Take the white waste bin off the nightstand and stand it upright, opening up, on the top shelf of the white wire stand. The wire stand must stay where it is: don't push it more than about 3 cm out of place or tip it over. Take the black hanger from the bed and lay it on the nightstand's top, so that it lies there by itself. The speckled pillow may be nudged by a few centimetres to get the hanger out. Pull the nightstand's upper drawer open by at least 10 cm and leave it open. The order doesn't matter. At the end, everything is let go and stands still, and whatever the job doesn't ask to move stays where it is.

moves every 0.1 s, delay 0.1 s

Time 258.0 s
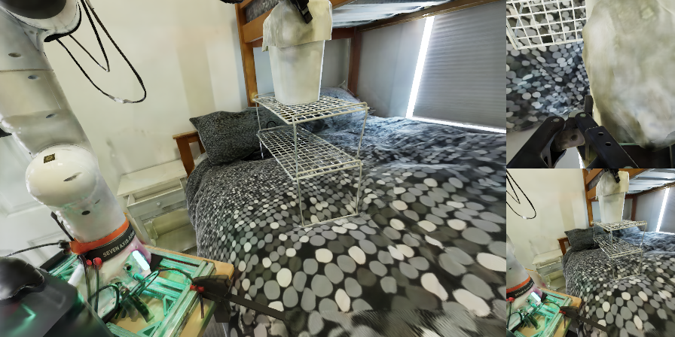C526 R545479439554581523487481597058e410462365

R502499500
R502499500
R502499500
R502499500
R502499500
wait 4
R498493499
R495487498
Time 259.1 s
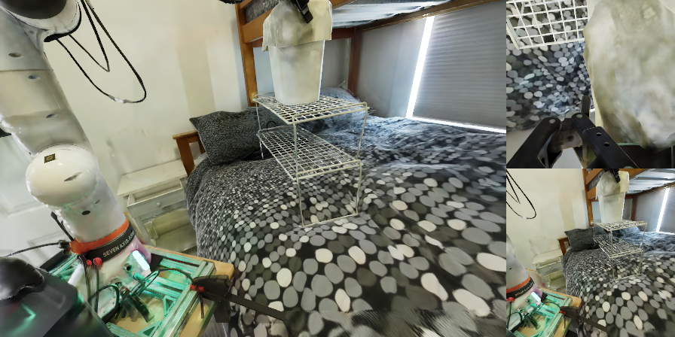C526 R545479438554581522488482598060e410462365

R486472495
R478459491
R459449488499497501500
R443444486498495502500
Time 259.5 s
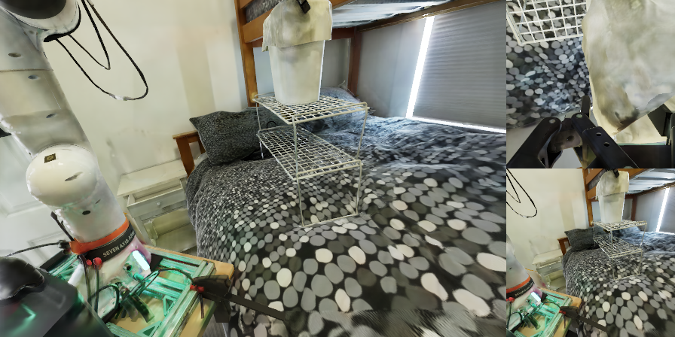C526 R542471437554581522488482598060e409461365

R424462489496490504500
R411482492495485506500
R404504496493481507500
R400520499493479508500
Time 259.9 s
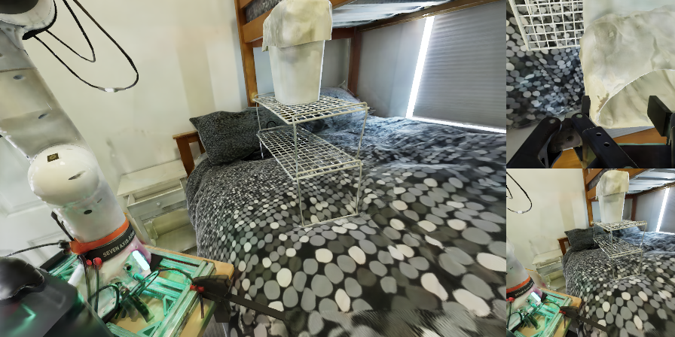C526 R522458434550584523481484597060e401460359

R401537505494479509500
R403548511496480509500
R414561520498483508465
R423571526500486507465
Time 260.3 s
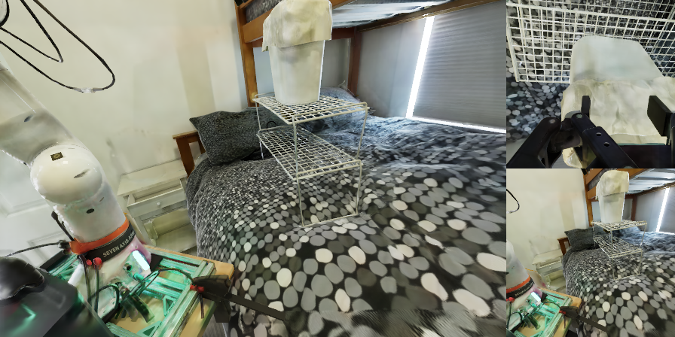C526 R494466438537589526465487593057e388459349

R438580534502489505469
R450585539504492504478
R462587543506496504488
R469588544507499503500
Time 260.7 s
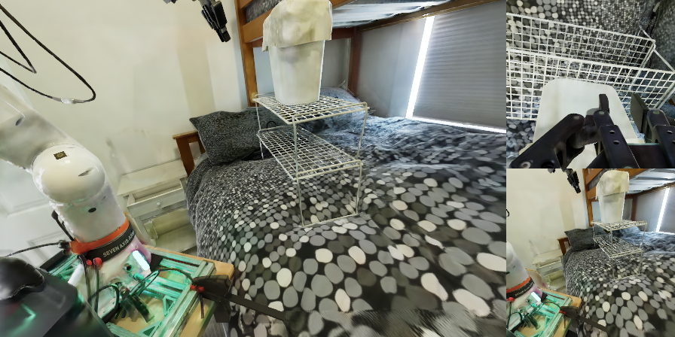C526 R479488450530591530457485589025e381460344

R475587545507500503500
R478585545507501503500
R480584547508502503500
R483584548508502503500
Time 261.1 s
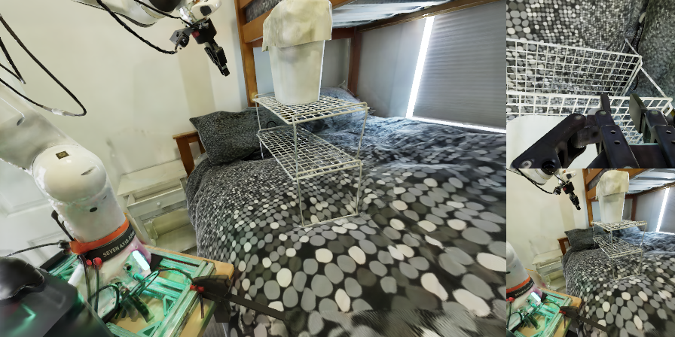C526 R474509462528590534457479588026e382459346

R484584548508502503500
R484584548507502503500
R485583548507503503500
R486583549507503503500
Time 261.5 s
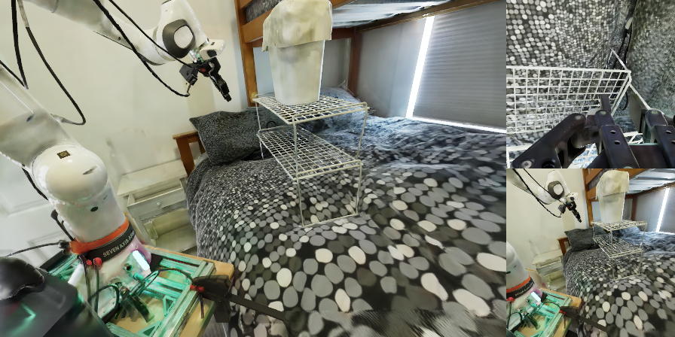C526 R470533477526588540459473587026e388459354

R490583549508503503500
R494583549509503502500
R500583548510503502500
R504583548511504501500
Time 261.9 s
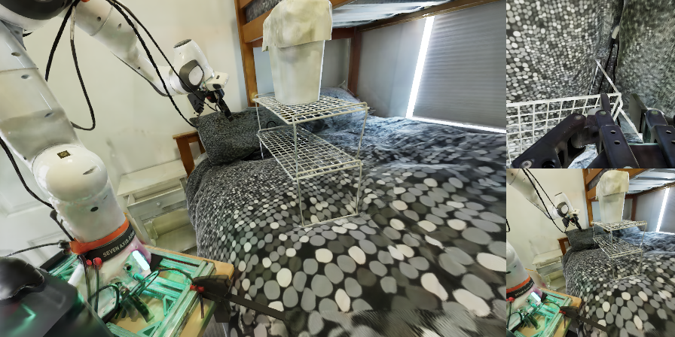C526 R467557493525585546462465586026e398461369

R510583548512504501500
R515581550514504501500
R523579552516505500500
R529578553517505499500
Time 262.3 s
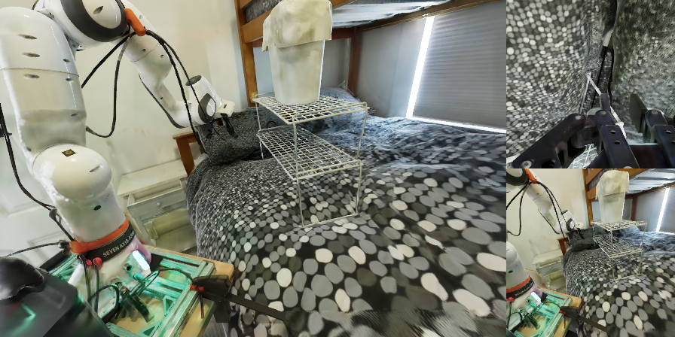C526 R468581506526580554466455582026e412470388

R529571549516505499500
R528564545515505499500
R525546535512505499500
R521531528510504499500
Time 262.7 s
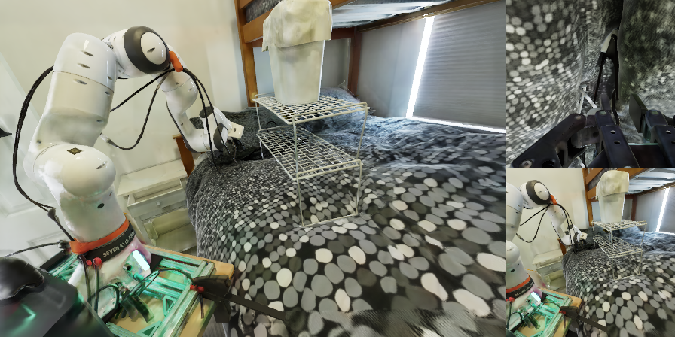C526 R474603518528572564468444577026e421487408

R515513518507503499500
R511501511506503499500
R508494505504503500500
R506493501503503500500
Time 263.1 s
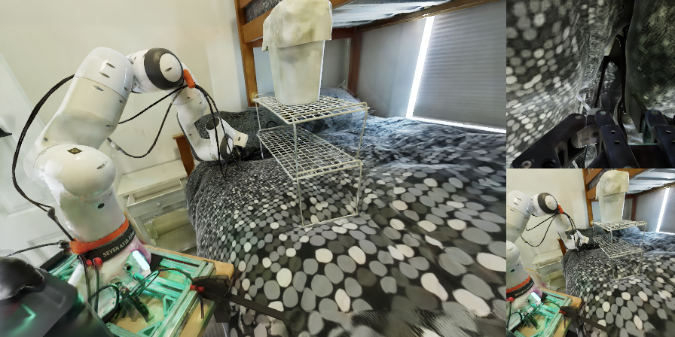C526 R477610524529568567468441574026e425497414

R505494499503503500500
R504495498502503500500
R502496498
R501498498e503499497
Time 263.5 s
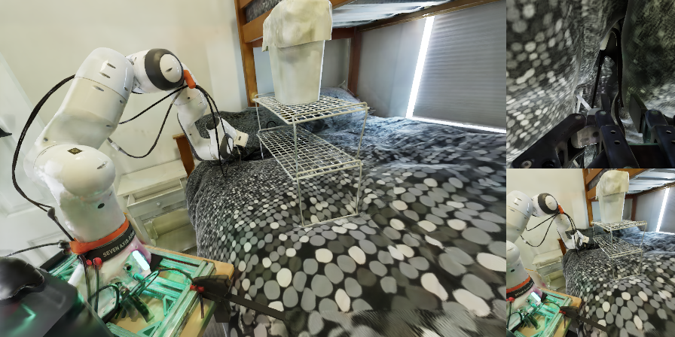C526 R478609524530567568470439574026e425497414

R500499497e504499497
R499500497
R498501497
R499501496
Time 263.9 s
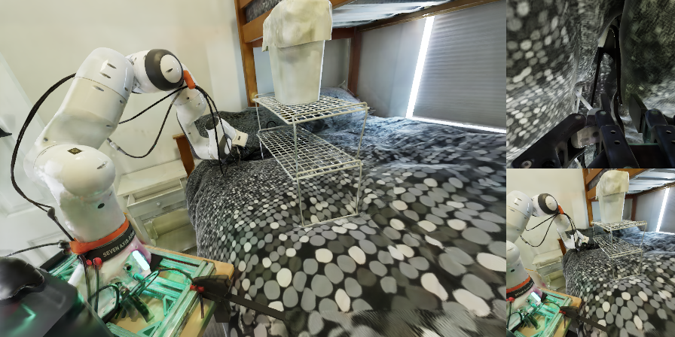C526 R478608525531567568471439574026e424497414

R500500497
R499500498
hold
R498499500
